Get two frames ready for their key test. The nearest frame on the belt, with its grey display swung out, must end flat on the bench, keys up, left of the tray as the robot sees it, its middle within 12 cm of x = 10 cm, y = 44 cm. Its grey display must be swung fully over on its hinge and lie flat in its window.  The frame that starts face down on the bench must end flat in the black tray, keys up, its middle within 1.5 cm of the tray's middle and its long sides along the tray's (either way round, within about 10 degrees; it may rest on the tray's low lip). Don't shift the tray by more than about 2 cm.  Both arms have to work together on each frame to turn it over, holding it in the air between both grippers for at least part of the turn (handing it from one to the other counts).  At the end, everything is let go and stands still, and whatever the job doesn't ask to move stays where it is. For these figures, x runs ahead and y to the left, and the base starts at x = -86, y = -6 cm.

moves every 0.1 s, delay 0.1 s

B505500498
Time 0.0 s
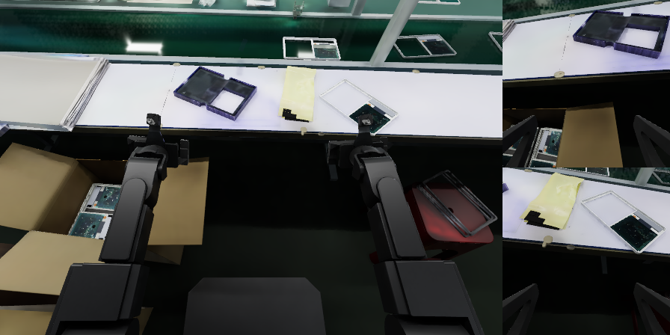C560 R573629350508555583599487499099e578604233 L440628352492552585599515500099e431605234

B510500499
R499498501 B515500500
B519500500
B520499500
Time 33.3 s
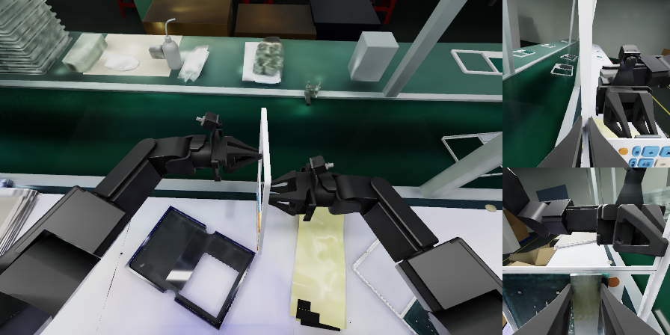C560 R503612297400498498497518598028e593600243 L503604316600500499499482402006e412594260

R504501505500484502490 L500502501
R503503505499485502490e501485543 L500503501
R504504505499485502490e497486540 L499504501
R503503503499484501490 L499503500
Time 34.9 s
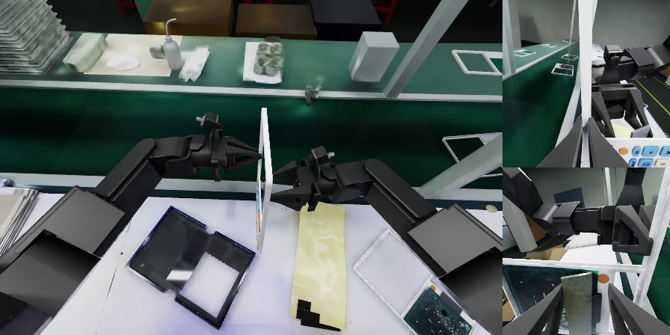C560 R506614300400500493493519598047e598595251 L503605317600500500500481402005e411594260

R499494491501517498500
R499495490501518498500
R499492493501517499500
R502493496501517499500
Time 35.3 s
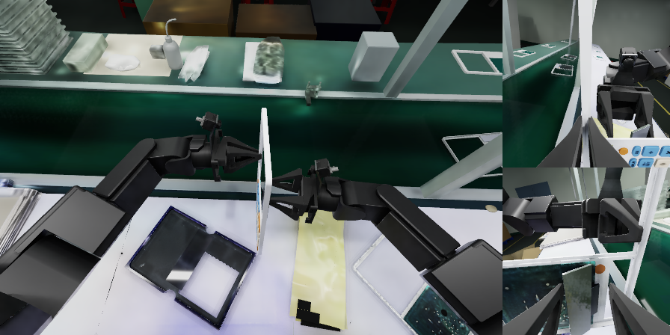C560 R506614300403506523524519595047e602597235 L503605317600500500500481402006e411594260

R501493497501518499500
R501495499501516499500
R499493500501514500500
R504494505502509500500
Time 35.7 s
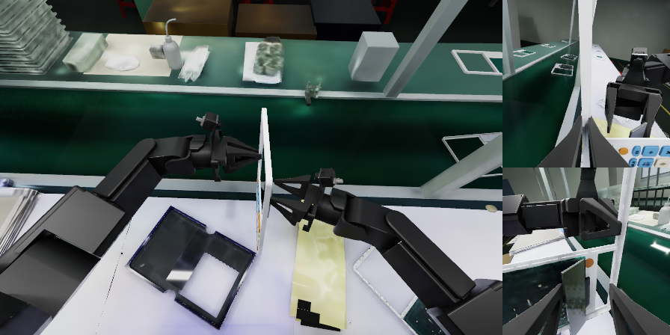C560 R508614302411510544545517588047e601598224 L503605317600500501501481402006e411594260

R510494506502505501500
R514499511
R514501513500500500500
R512504517500498500500
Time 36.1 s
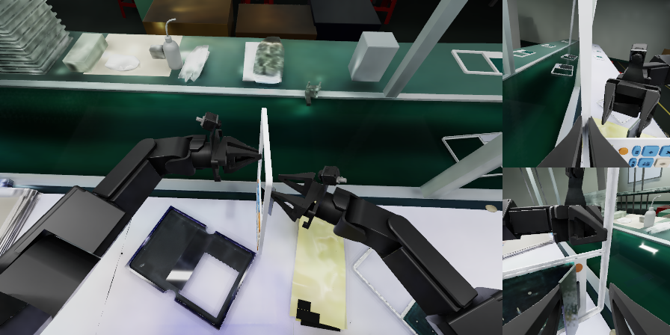C560 R510613303411508545546517587047e600599224 L503605317600500501501481402006e411594260

R510504523501497500500
R503505523500496501500
R499506521499495500500
R494507515499494500500
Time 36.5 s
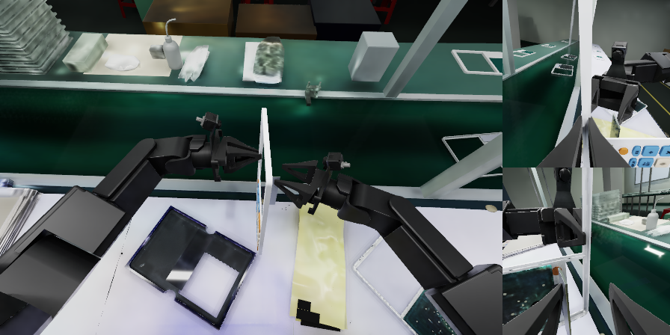C560 R512614312409507540540516590047e601598233 L503605317600500501501481402006e411594260

R490506513499494501500
R489506509499495501500
R486504507499496502500
R490503503499497501500
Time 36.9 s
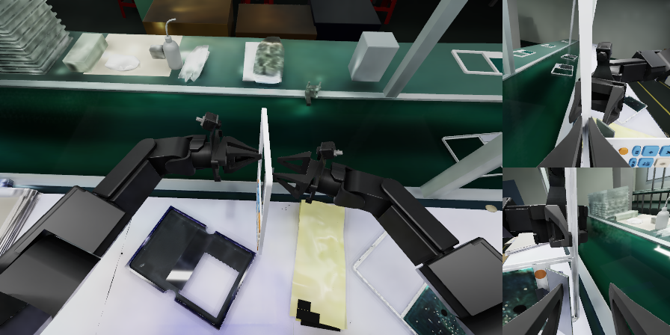C560 R509615316406506533533517593047e600597241 L503605317600500501501481402005e411594260

R491502501499497501500
R491501500500497501500
R490501501500497501500
R489500501500497502500
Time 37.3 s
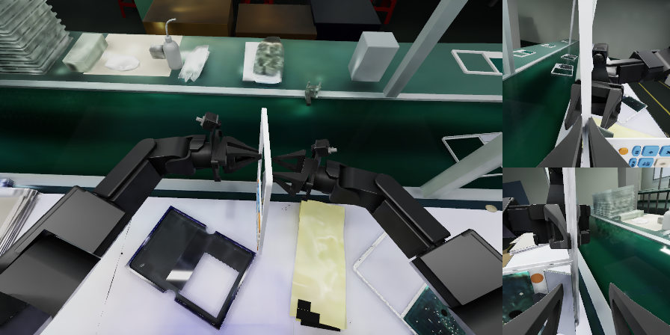C560 R507615316405506530530517594047e598597244 L503605317600500501501481402005e411594260

R489500501500497501500
R490501500500497501500
R493501499
R496502500
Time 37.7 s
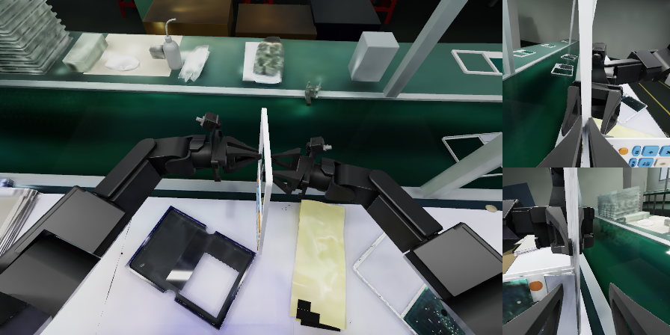C560 R505615317404505527527517595047e597597246 L503605317600500500501481402005e411594260

R496502499
R496501499
R496500499
R497500499
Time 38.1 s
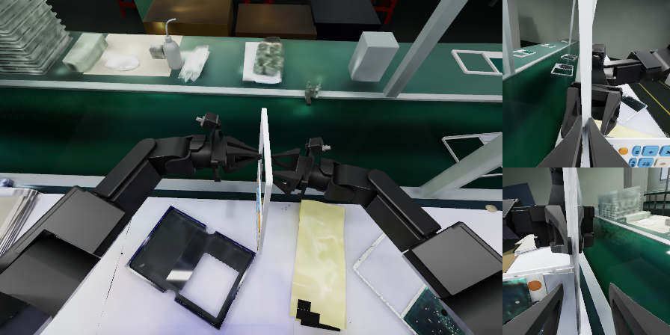C560 R505616317404504527527518595047e596597246 L503605317600500500501481402005e411594260

hold
hold
hold
hold
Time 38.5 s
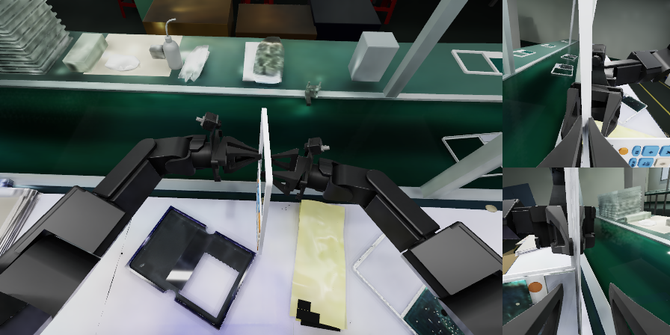C560 R504616316404504526527518595047e597597246 L503605317600500500501481402005e410593260

hold
R514500500 L487501499
R529500500 L474501499499499501496
R542506494497502494500 L456510495495494507496
R550512489494505489500 L440517491491490513496
R547514470492506484500 L435522482490490516496
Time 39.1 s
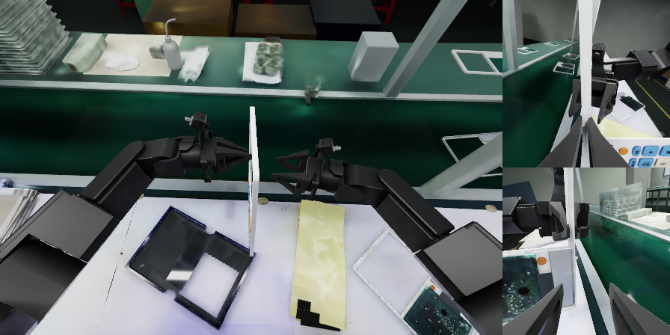C560 R516617315404511527529519594047e604593242 L491607316600506507508474404005e403590254

R540517455490505481500 L439518480490490516496
R538514447490504480495 L442516478489490516496
R540512451490505479495 L442516477489490516496
R539509452490504479494 L441515478489490516496
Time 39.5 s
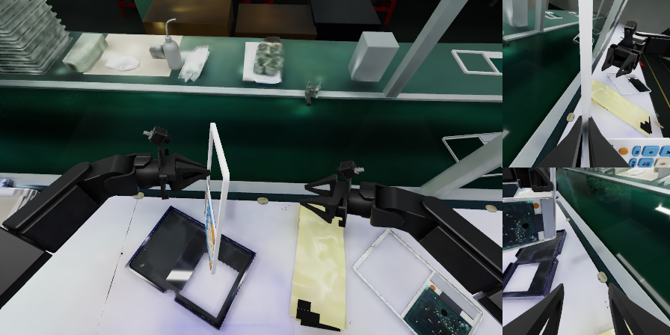C560 R532627298416545531544523587042e617584227 L469616309593530519530463412005e385580241

R538510452489504480500 L441514480489489516496
R537510452490504480500 L440512482490489516496
R537511452489505479500 L440513481489490516496
R537511452489504479495 L440513481489489516496
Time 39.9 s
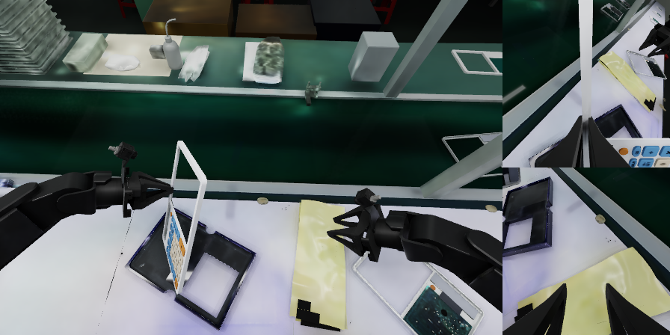C560 R548635281437573527559522578040e627573215 L447623302581552527552457426005e374566230

R536511453489504480495 L440513482489489516496
R538513453489504479495e510476476 L440513481488490516496
R537513453489504479500e507479478 L440512483489489516496
R536513453488505480500 L440512483489489516496
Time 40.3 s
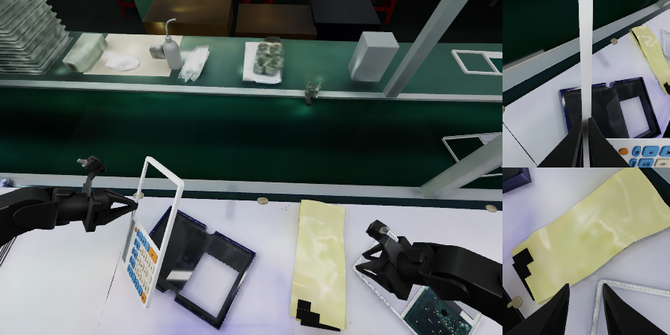C560 R564642262465592517570514570033e631564206 L424630295563572529572460444005e367553225

R537512454488505479500 L440512482488490516496
R533511460490504481500 L439513484488489516496
R526510463491503485500 L436514484488488517496e494478496
R519507474494502489495 L434514483488488517496e496482496
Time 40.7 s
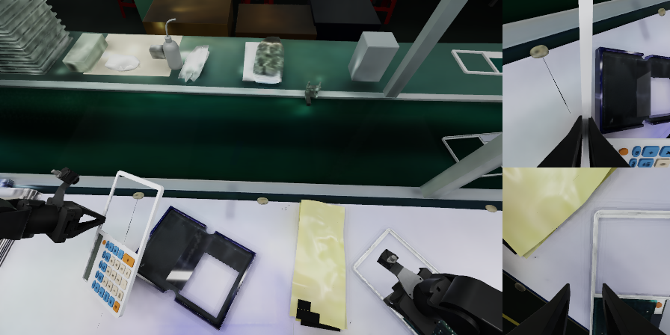C560 R579648247495600504577501563032e632560200 L400638287539589522588470465005e364543223

R512506478494502493495 L436513484488488516496
R507503487496501497500 L435512485488488517496
R503501493 L433512485488488517496
R503501494 L437514483488489516496
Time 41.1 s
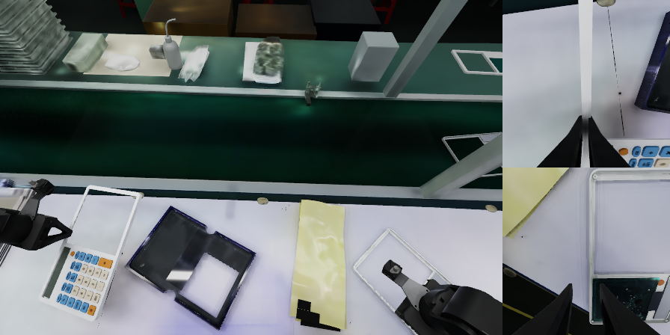C560 R581649244499600501578500562028e632559199 L378644281517598510597485484005e363541223

R503501494 L439516484489489516496
R503501494 L454519490492491512496
R502501494 L468524493495493508496
R502500496 L485530495497496504496
